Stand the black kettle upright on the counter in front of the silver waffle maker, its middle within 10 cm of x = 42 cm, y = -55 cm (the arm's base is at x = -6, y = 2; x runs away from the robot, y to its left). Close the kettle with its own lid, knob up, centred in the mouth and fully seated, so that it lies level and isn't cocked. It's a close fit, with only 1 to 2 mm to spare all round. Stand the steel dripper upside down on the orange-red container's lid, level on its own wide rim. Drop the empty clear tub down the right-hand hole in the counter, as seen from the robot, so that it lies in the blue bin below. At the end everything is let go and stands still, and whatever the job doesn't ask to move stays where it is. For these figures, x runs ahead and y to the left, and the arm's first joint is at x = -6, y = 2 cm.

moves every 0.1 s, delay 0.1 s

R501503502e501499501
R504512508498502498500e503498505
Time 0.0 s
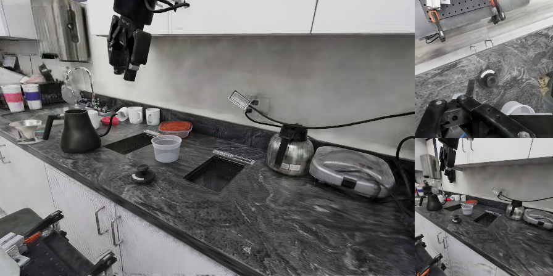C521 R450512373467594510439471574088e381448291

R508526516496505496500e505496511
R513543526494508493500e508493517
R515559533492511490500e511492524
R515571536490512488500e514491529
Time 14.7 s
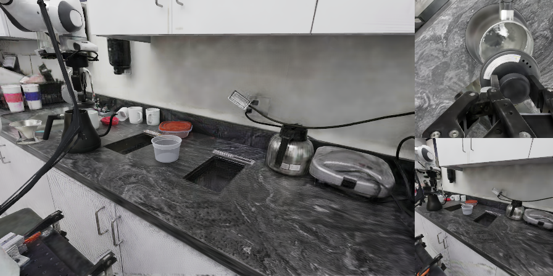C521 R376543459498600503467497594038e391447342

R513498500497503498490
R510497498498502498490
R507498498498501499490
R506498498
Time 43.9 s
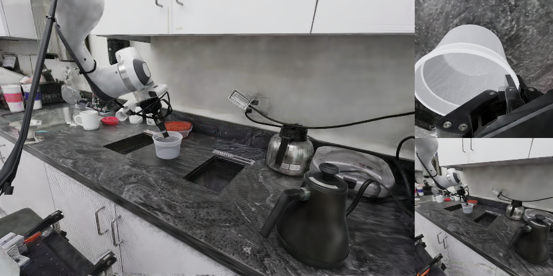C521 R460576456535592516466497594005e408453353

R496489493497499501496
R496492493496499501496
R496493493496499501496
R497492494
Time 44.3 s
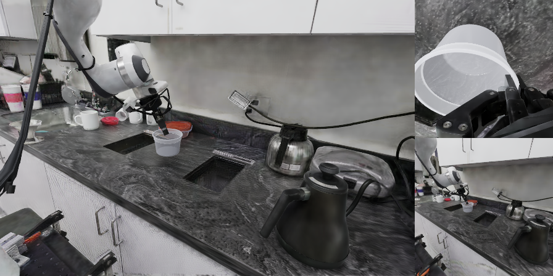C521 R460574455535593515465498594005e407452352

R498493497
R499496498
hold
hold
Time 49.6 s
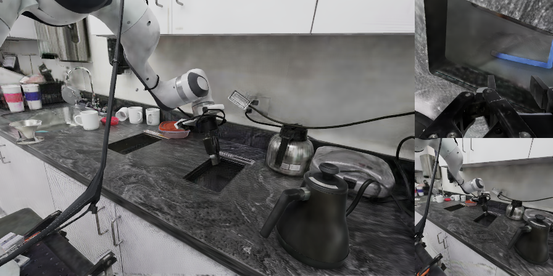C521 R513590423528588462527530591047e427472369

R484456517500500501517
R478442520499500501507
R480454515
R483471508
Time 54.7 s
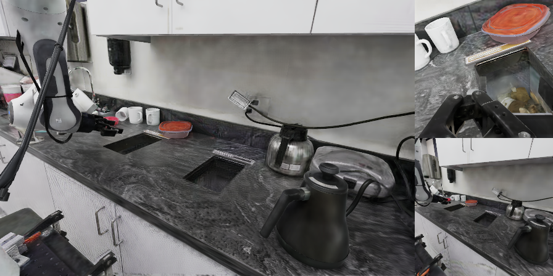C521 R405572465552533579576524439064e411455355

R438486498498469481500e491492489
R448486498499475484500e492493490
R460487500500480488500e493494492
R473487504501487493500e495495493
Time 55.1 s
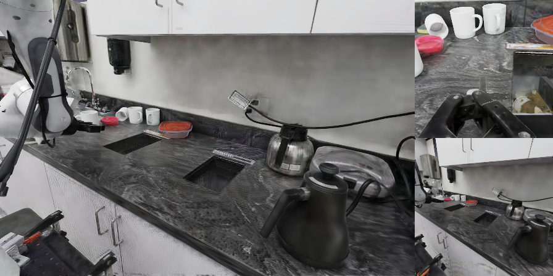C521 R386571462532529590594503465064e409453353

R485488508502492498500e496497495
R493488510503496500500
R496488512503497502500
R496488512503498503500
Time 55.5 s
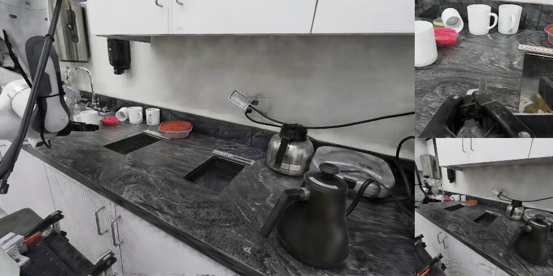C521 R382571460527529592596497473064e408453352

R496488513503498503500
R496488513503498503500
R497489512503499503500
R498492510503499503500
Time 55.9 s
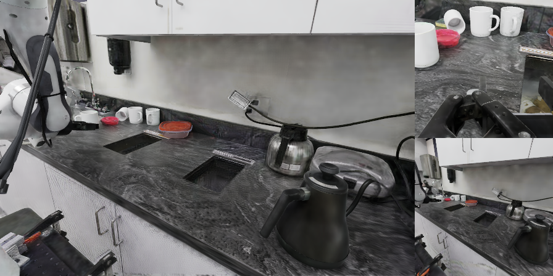C521 R381570461526528593596497474064e408452352

R498495506502500503500
R499499503
hold
hold
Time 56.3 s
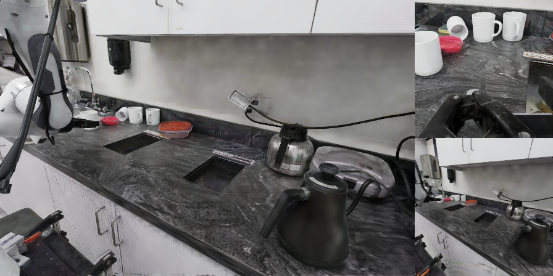C521 R381568463525526593597499474064e408452351

hold
hold
hold
hold
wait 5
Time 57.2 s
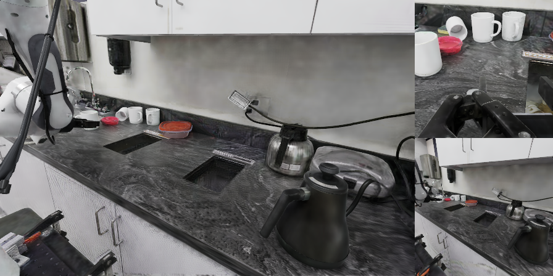C521 R381568463525526593597500474064e408452352

R498501499
R498501499
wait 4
R488504494499503500500
R475508488499506500500
R474508487499507500500
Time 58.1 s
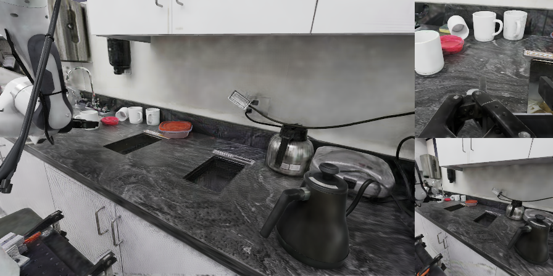C521 R379569463525527593597501474064e408453353

R467510484499509499500
R467512483498510499500
R464514482498512498500
R473511487497509498500
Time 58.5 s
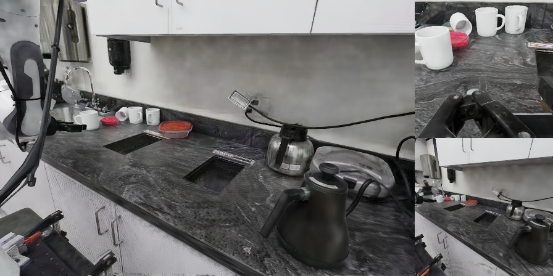C521 R369571458531527591594503467064e406456358

R472512489497510498500
R472513489496511499500
R468515487496513499500
R474513490496510498500
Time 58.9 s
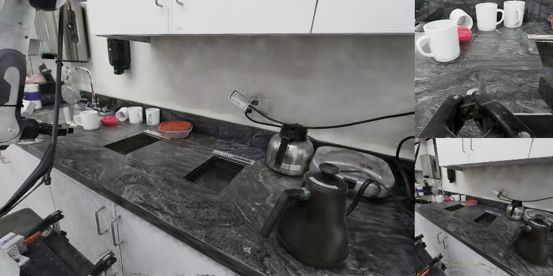C521 R359573453538527589592503460064e403461367

R472515489495510498500
R472516488495511498500
R468516486495513498500
R474513489496511498500
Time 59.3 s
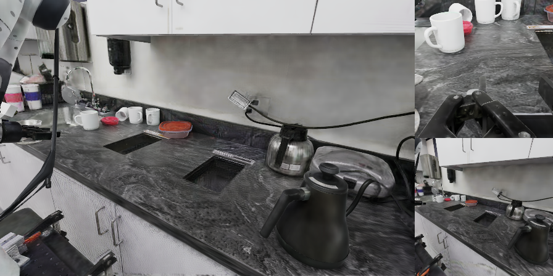C521 R349576449544528585588504453064e397468375

R472514487496511498500
R471516486496512498500
R468517484495514499500
R475514487496512499500
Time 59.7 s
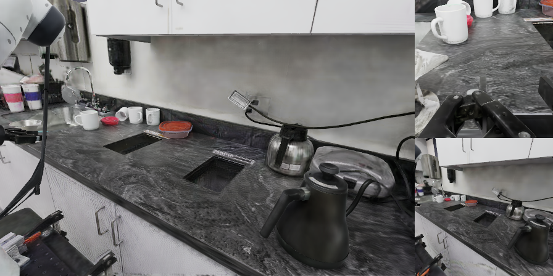C521 R338579445550529581585503447064e389475382

R473515486496512499500
R472515485496513499500
R468517483496514499500
R475514486497512499500
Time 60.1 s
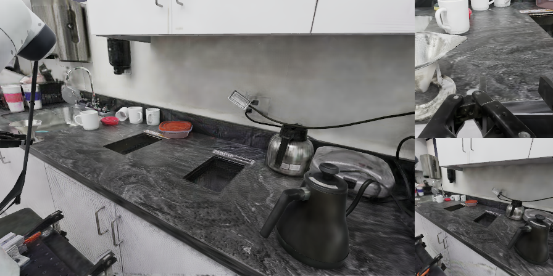C521 R328582441556531577580502440064e379483386

R472514489497511498500
R470515493498511498500
R465515495498512497500
R474513495498510497500
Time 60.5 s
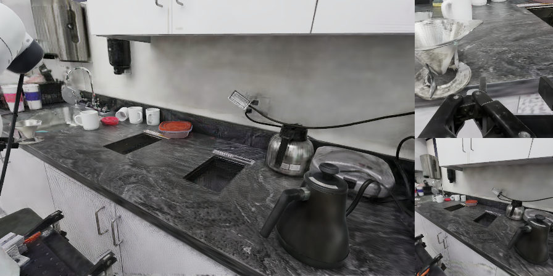C521 R317585439561530573576503436064e369491387

R473513501498508496500
R472512508499506495500
R470511514500505494500
R475508513499504493500
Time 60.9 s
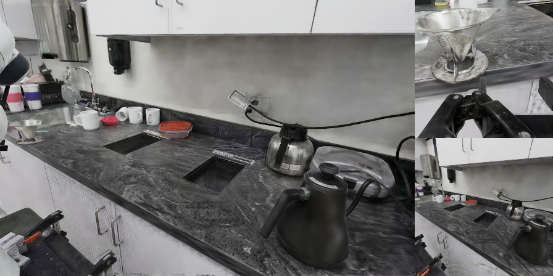C521 R307588440564529571574505432064e359499386

R478507515500503493500
R483506515500502493500
R486505517499501493500
R489504515499501493500
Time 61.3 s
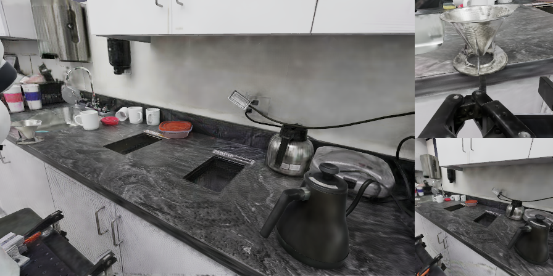C521 R299589444565525572573505432064e351505384

R492504513499501493500
R494504510498501493500
R495504509498501494500
R496504508498501494500
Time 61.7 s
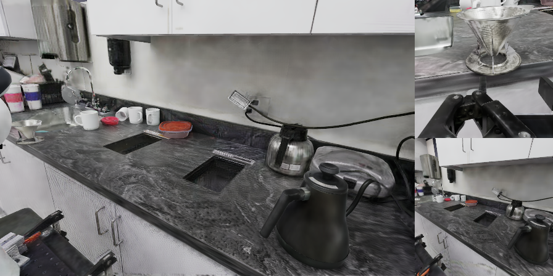C521 R295590447565522573574505433064e347508383

R496504508498501494500
R496504508498501494500
R498504506498501495500
R501504504497501495500
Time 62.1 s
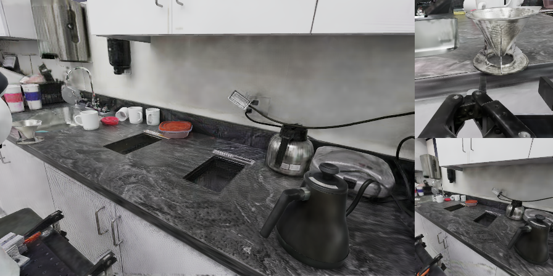C521 R293590449565520574575504433064e345510382

R503504503497501495500
R504504502497501495500
R504504502497501496500
R504504502497501496500
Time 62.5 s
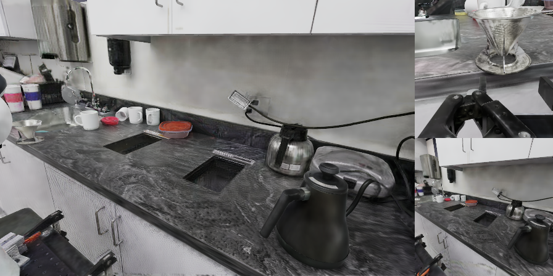C521 R292590449565519574575504434064e345511381

R504503501497501496500
R503502501498501497500
R502500500
hold
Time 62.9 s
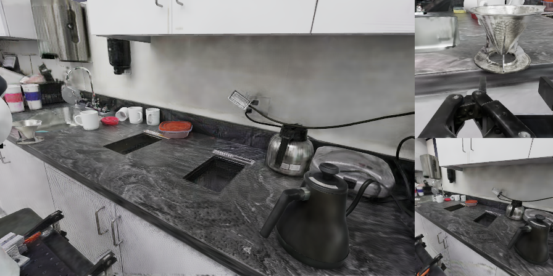C521 R293591450566519573574500433064e345512381

hold
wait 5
R508499510497502504500
R515498520493503507500
R523497529490505510500
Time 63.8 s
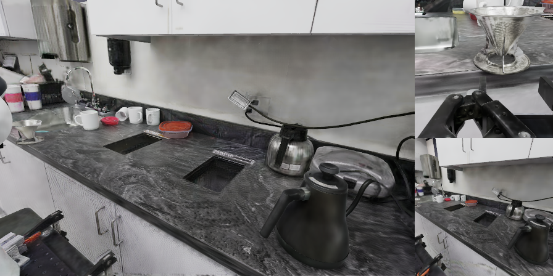C521 R294591451567519572574500432064e345512382

R528498535487505512500
R522498526489503510500
R519499518491502508500
R514500511493501506500
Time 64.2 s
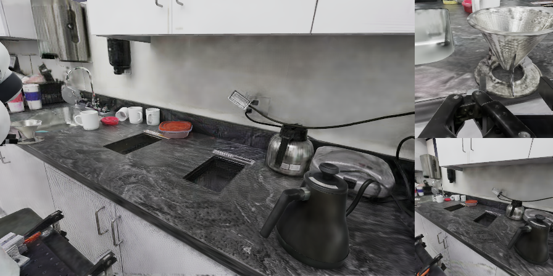C521 R301590461568530567570500428064e352510386

R512502506494500505500
R513502507495499504500
R514501507496499503500
R515501507496499503500
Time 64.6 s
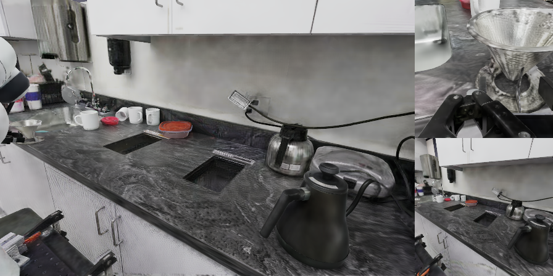C521 R304590465569534565569500427064e356510388

R513500506497498503500
R510500503497498502500
R508499502497498502500
R508498502498497502500
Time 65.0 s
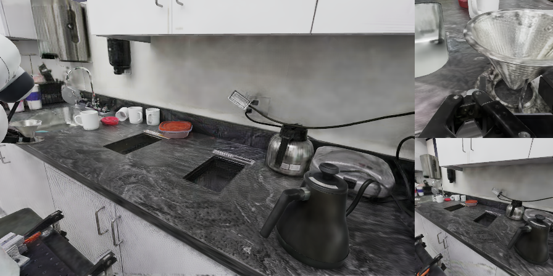C521 R307591468569535564568500427064e358509389

R508499503498497502500
R510498504498497502500
R509498503498497502500
R507498502499497502500
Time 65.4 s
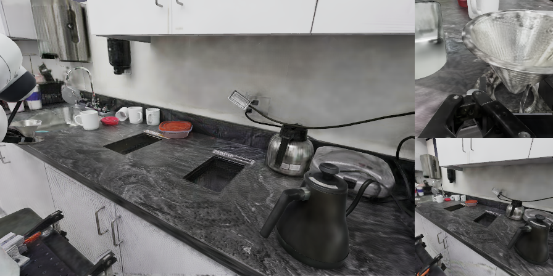C521 R309591469569536563568499427064e359509390

R504498500499497501500
R503497499499497501500
R502497499499497501500
R502497499499497501500
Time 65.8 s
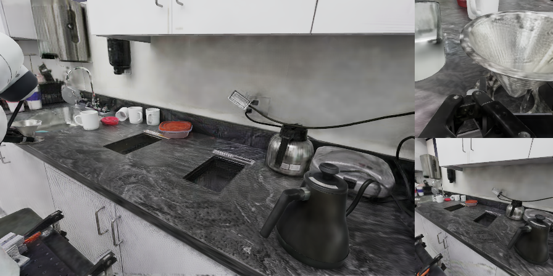C521 R309591469569536563568499427064e360509390

R503498499
R504498499
R504500498
R502500498
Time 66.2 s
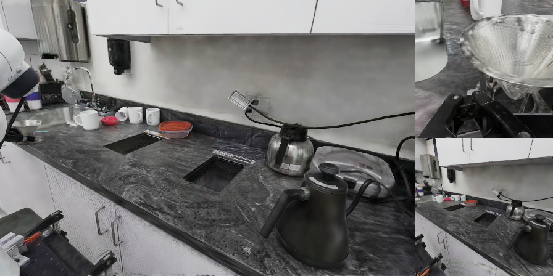C521 R310591470567537565570499429064e362506390

hold
R498501499
R498501499
R498501500
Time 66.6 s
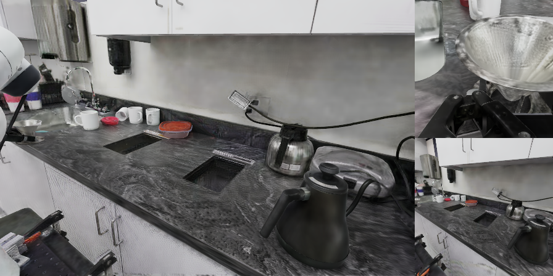C521 R310590469566537565570498429064e362505390

hold
R498501500501501501460
R498501500501501501460
R498501500501501501460
R499501500500501501460
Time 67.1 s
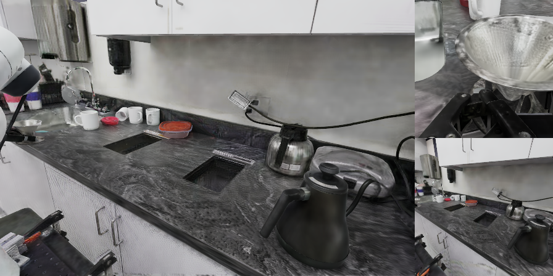C521 R310590469566537565570499429048e362505390

R499501500500501500460
R499501501500501500460
R499501501500501500460
hold
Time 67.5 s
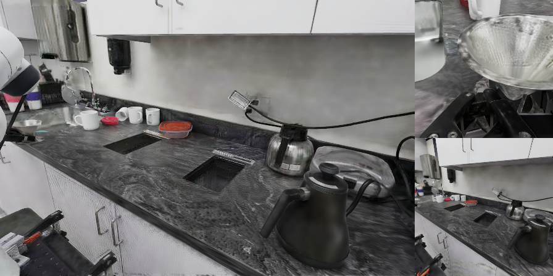C521 R310590469566537565570500429044e362505390

hold
hold
hold
R504486501504502503490
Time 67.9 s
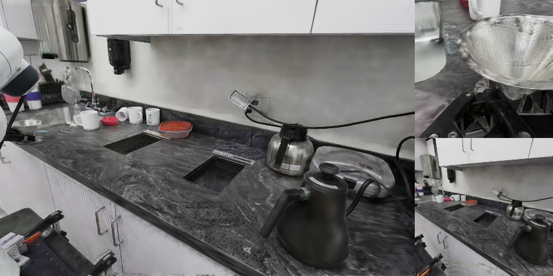C521 R310590469567537565570500428044e362505390

R507471501507504506490
R517463504513507510490
R527458505517509512490
R537460506519511514490
